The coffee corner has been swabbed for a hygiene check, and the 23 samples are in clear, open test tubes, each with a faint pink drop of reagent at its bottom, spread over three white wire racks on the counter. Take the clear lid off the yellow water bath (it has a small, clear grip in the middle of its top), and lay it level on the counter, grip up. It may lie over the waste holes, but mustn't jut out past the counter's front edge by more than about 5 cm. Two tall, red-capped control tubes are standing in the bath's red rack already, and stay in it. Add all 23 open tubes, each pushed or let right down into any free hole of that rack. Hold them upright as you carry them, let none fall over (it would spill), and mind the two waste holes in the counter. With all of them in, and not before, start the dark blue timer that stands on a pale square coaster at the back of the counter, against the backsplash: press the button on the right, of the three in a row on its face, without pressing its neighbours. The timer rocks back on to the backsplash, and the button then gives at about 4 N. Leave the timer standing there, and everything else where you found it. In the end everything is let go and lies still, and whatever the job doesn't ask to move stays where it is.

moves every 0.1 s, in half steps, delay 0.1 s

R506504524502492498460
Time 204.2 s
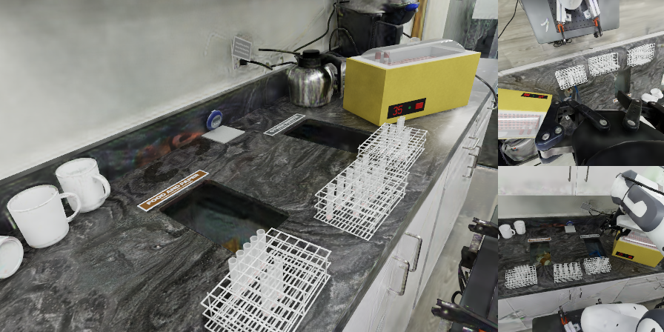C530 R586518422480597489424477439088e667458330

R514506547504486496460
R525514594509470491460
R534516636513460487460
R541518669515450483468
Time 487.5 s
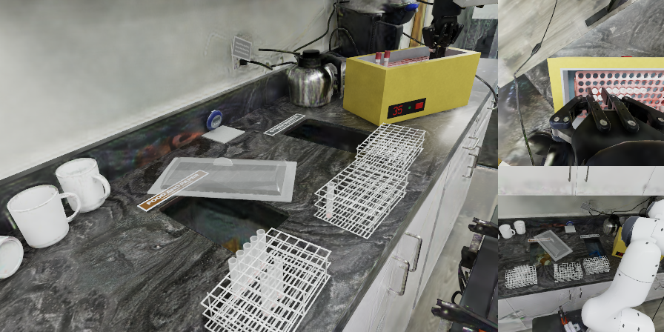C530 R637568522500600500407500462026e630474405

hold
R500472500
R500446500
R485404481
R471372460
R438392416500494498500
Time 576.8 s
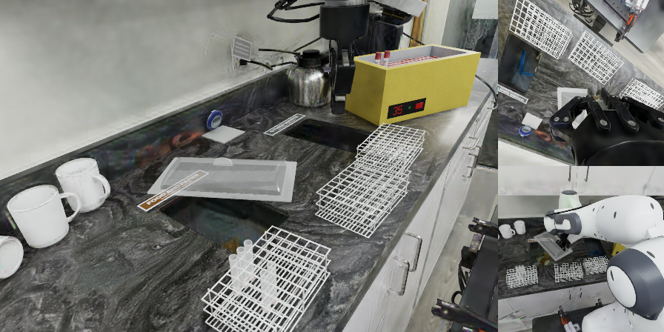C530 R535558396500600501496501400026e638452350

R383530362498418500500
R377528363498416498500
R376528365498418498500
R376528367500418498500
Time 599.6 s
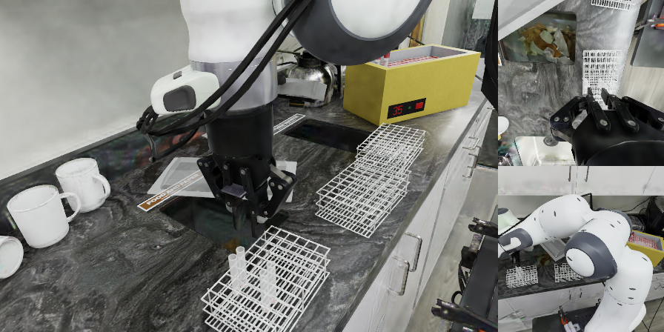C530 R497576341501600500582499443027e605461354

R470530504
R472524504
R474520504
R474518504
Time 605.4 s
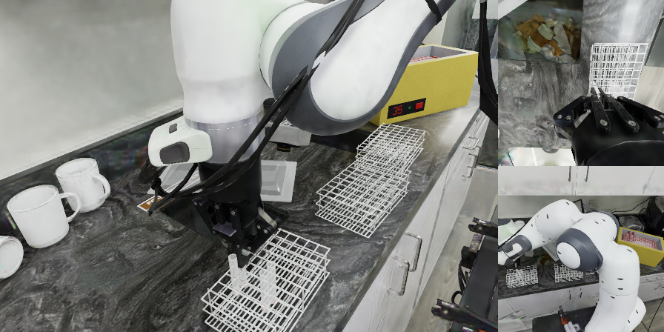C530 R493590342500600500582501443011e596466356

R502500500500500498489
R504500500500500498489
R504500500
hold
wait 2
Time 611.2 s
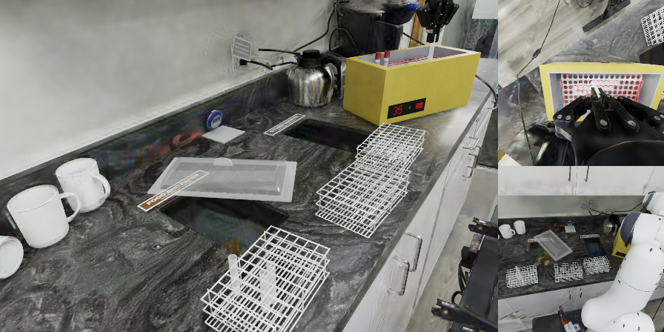C530 R627553513503600498408502462011e631466396

R500524506502502506490
R500520506502502506490
R501518508502502506490
R503518508504502506490
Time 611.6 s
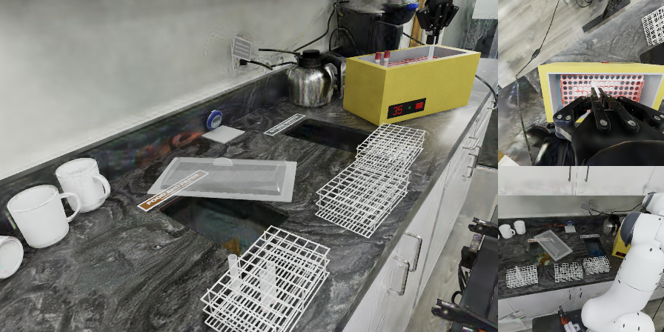C530 R627554513502600498407501462011e631467396

R503516508504502506490
R502514506
R502510502
R498506500
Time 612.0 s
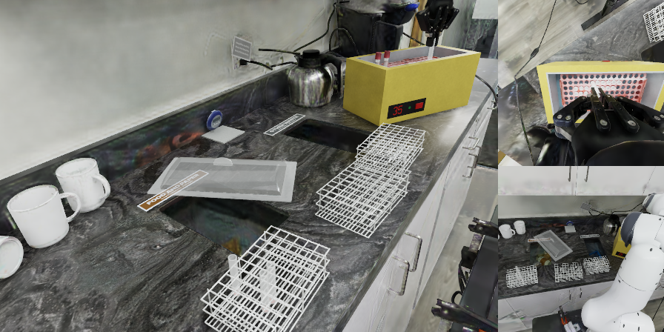C530 R628556514501600499407500464011e631467396

hold
hold
hold
R500496498
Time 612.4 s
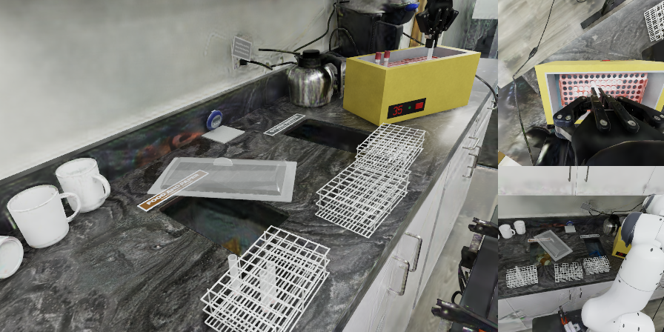C530 R627557514500600500407500464011e631467396

R502496498
R502496498
R502496498
R500496498
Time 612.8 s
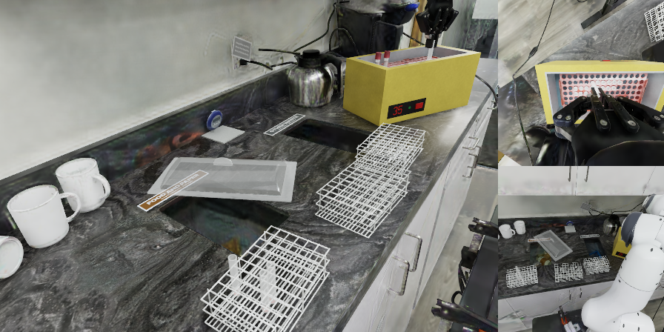C530 R628557514500600500407500463011e631467396

R500496498
R500496498
hold
hold
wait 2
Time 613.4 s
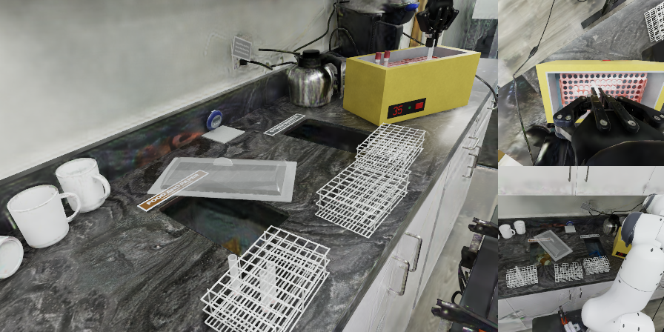C530 R628556514500600500407500463011e631466396

hold
R498502500
R498504502
R498508502
R498510502
R500514502
R500516504
R500518506
R501520508
R501524508
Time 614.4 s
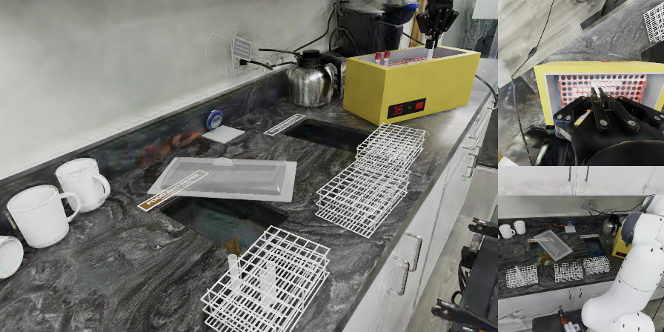C530 R627557514500600500407499463011e631466396

R499528508
R498528506
R498530506
R499530508
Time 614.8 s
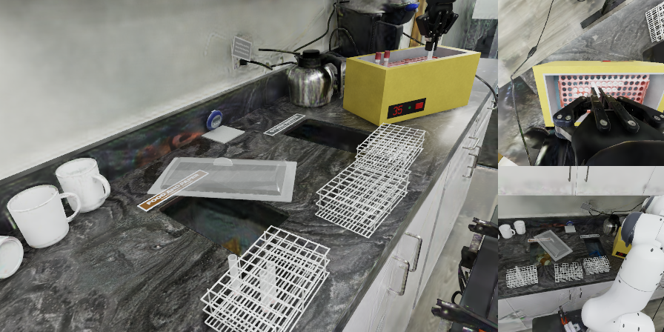C530 R628559514499600500407499463011e631467396

R499528508
R499530508
R501530508
R501528510
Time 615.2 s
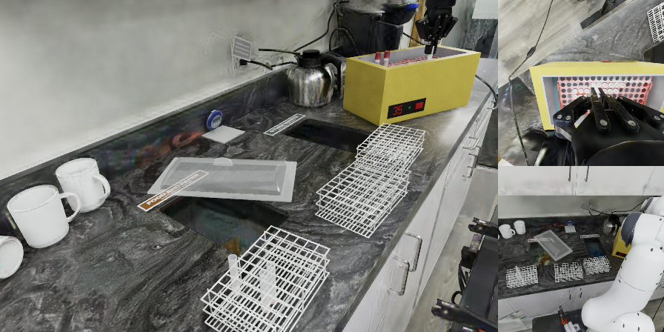C530 R627561513499600500407499463011e631467396

R501530510
R501530510
R501528510
R501530510
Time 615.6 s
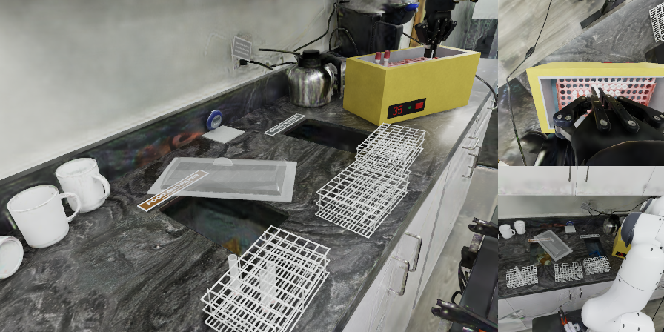C530 R627564513499600500407499463011e631467397

R501530512
R501528512
R501522512
R501518512
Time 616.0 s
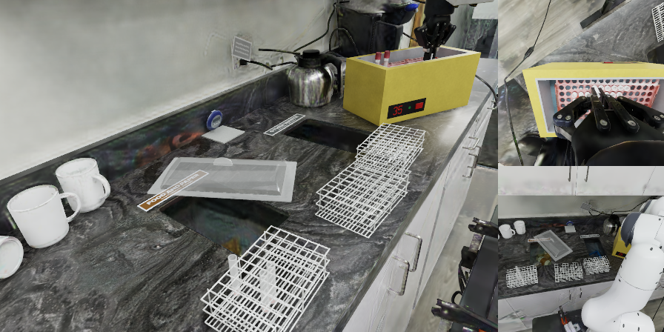C530 R627566513499600500407499463011e631468397

R501514512
R501512512
R501510512
R501508510
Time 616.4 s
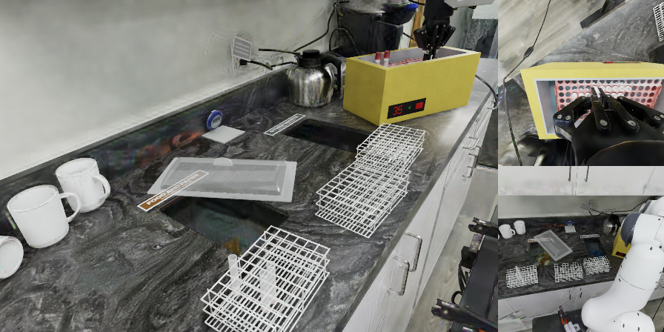C530 R627568513499600500407499463011e630468398

R501502508
R501498508
R500498506
R500498506
R498498504
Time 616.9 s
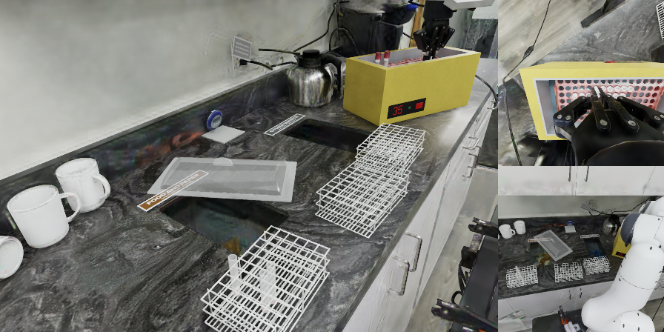C530 R628568514500600500407500463011e630468398

R498498504
hold
hold
hold
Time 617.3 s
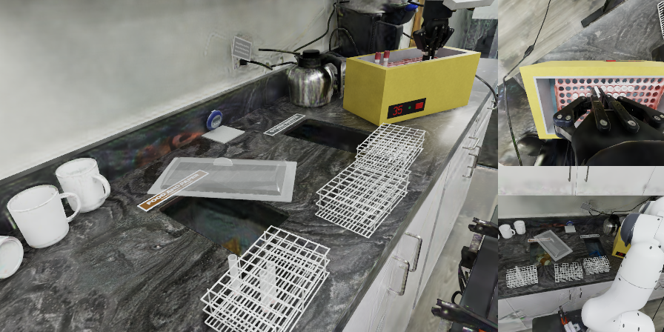C530 R627568515500600500407500463011e630469399

hold
hold
hold
R500498496498500500515
R500498496498500500515
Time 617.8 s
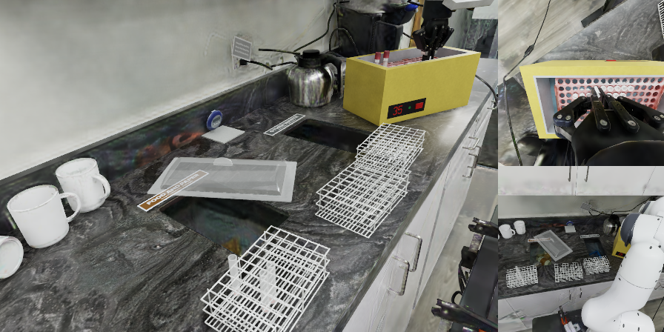C530 R627568515500600500407500463011e630469399

R500500496498500500515
R502500496498500500507
R502502496
hold
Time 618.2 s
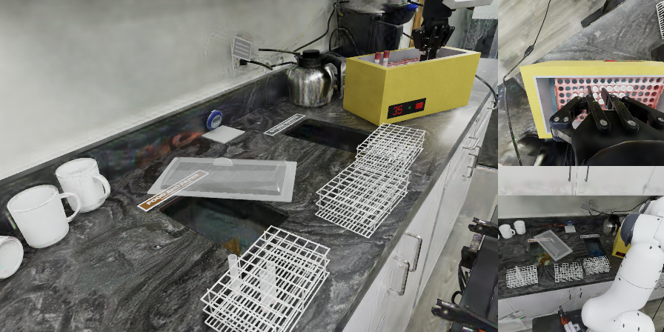C530 R627568515500600500407500463026e630469399

hold
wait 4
R500474500
R500448500
R489406483500496498500
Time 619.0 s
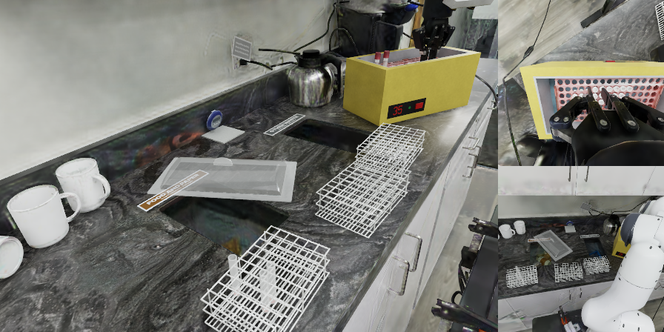C530 R627567515500600499407499463026e630469398

R477374462502494498500
R449386414502476498500
R424412371502458498500
R403450335502448498500
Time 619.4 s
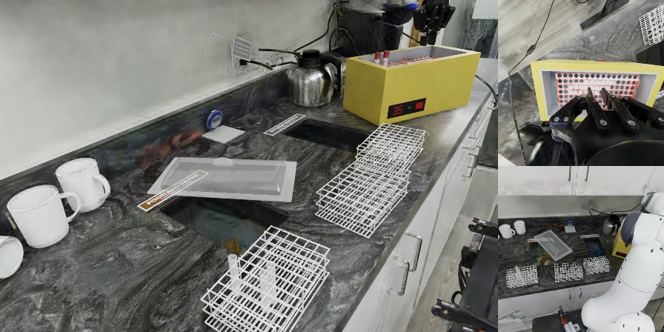C530 R622553511499600499410499457026e631465393

R398478313502444498500
R401494303502444498500
R405502304504446498500
R410508308506444500500
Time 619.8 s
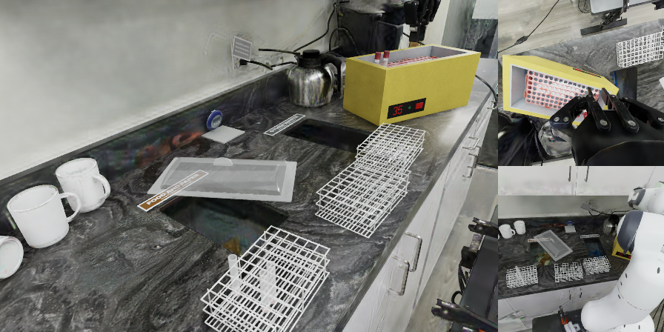C530 R605547489500600497425498434026e634457377

R410514312508442501500
R410522316508440501500
R412526318508440501500
R413528322508442501500
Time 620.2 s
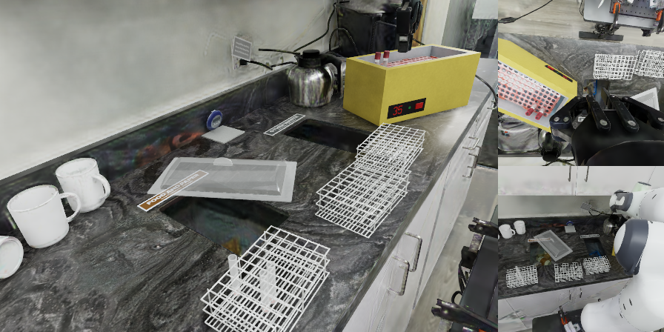C530 R588548463501600496446497416026e639453362

R415528326508442501500
R415528330510444503500
R415528332510444503500
R413528334508444503500
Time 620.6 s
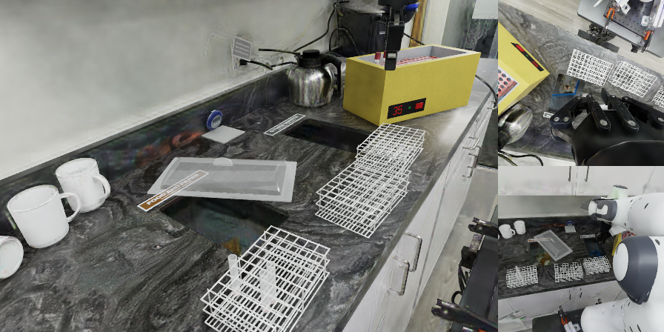C530 R571552438502600496473497404026e643452352

R411528334506444506500
R409530334504444506500
R410530336504444506500
R408530338504444506500
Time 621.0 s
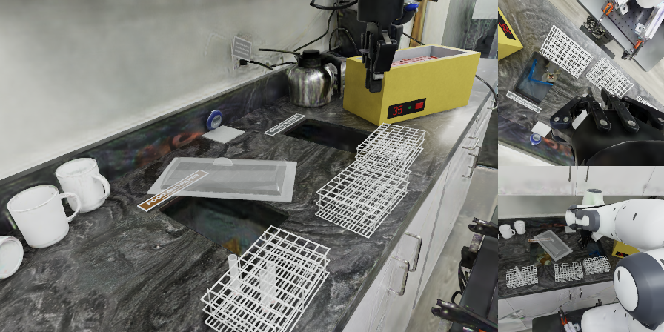C530 R555555414503600498502498400026e646452347

R408528340502446506500
R404530345502446506500
R402532347502446506500
R397534349500446504500
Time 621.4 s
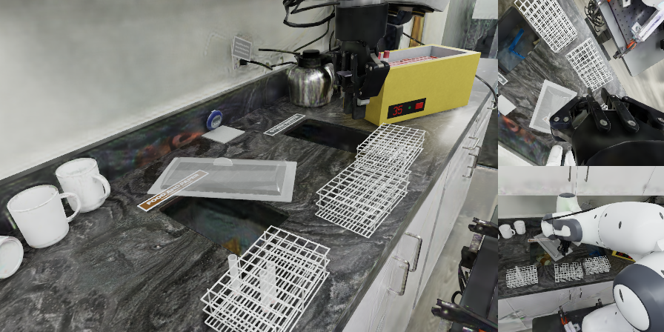C530 R541557388502600500530499405026e644452346

R391534350500444504500
R385532350498444502500
R383532350498444502500
R383532354498446502500
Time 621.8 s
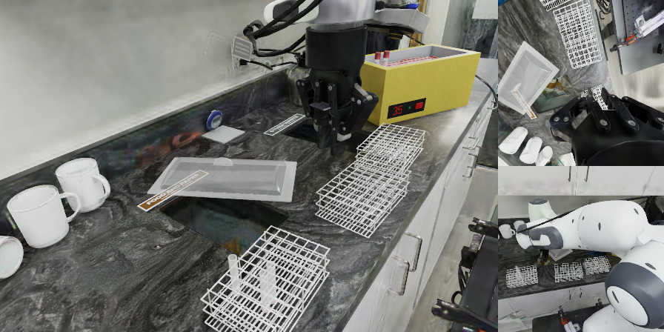C530 R526561364501600500556500417026e636452347

R383532360500448502500
R395540381502450502500
R404548397502454502500
R427562429502468502500
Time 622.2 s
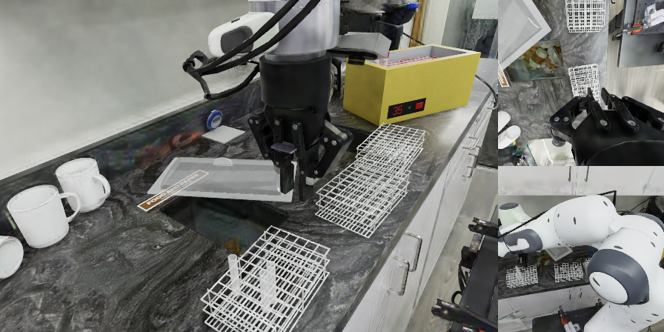C530 R512565342501600499575498434026e622454349

R445572456502482502500
R464570481502490504500
R477564492504494504500
R486550497504496504500
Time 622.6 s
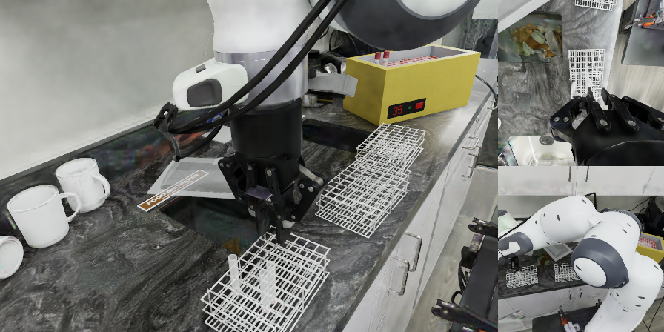C530 R505574335502600498581497442026e611458351

R492538497504498504500
R492528497504500506500
R494522498504500506500
R496518498506500506500
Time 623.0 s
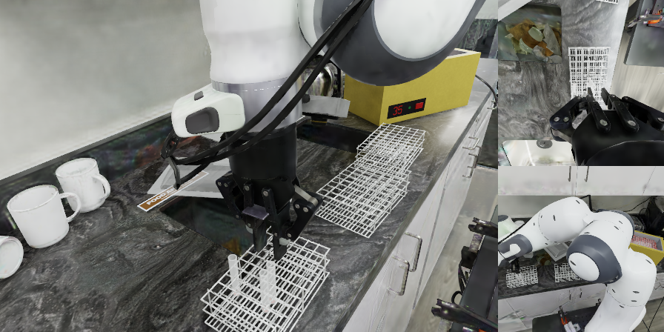C530 R504579335503600498582497443026e608460352

R498516500506500506500
R498514500506500506500
R498512498506500506500
R500510498506500506500
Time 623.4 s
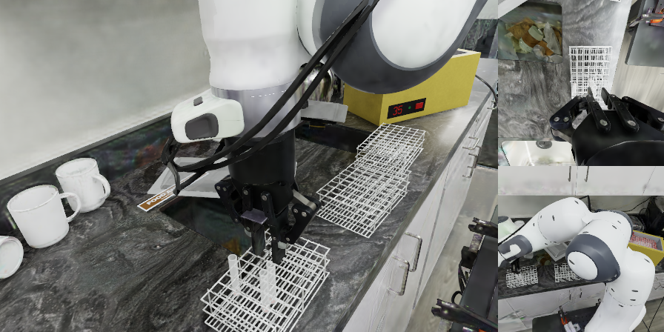C530 R503581335502600498582497443026e607460353

R500508498506502506500
R500508498504502506500
R500508500504502504500
R504508500
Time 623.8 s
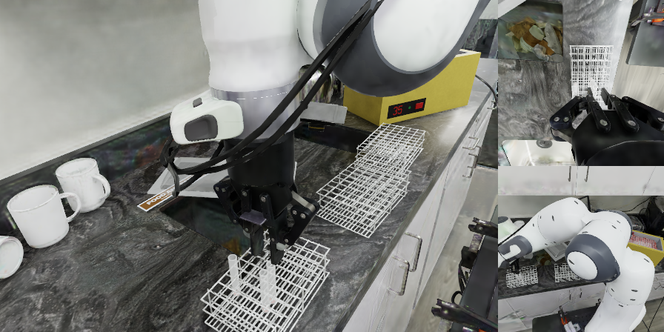C530 R503581334501600498582498443026e606460353

R506506502
R504504504
R504500504
R502498504
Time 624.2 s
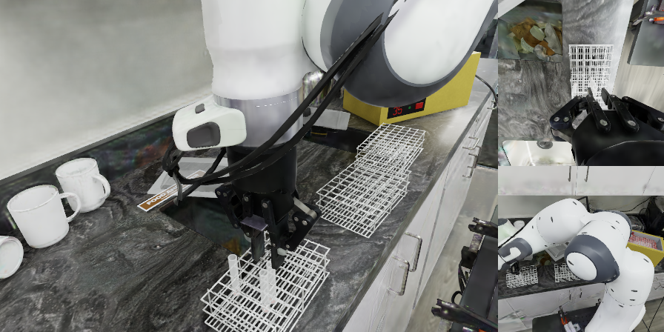C530 R503582334501600500582499443026e606460352

R502496502
R502496502
R502496500
R502496500
R502496500
R502496500
R502496500
R502496500
hold
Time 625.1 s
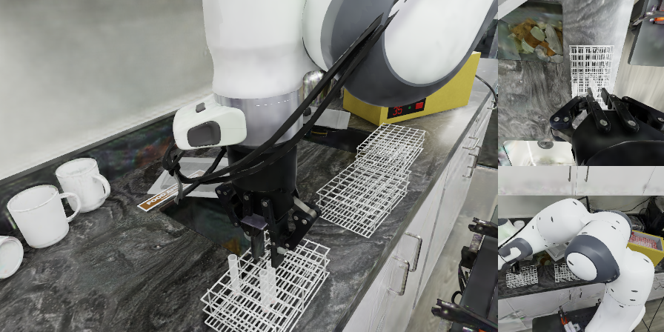C530 R503582334500600500582500443026e607460352

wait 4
R502510500
R502518500
R500528498
R496534498
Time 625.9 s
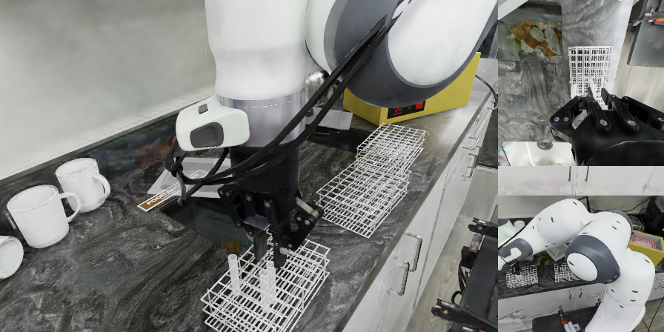C530 R504582335501600500582499443026e607460352

R492538499
R490542499
R488540499
R486536499
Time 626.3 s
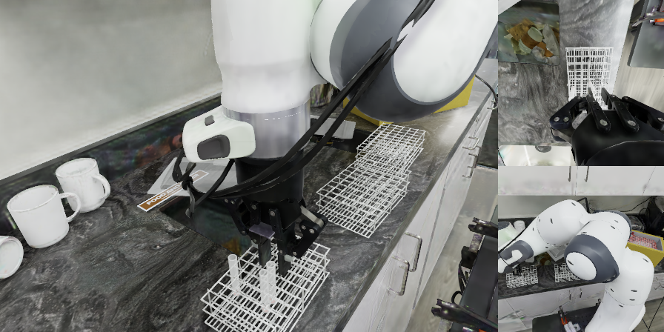C530 R505586335501600500582499443026e606460352

R486526497
R486520497
R486514497
R486514499
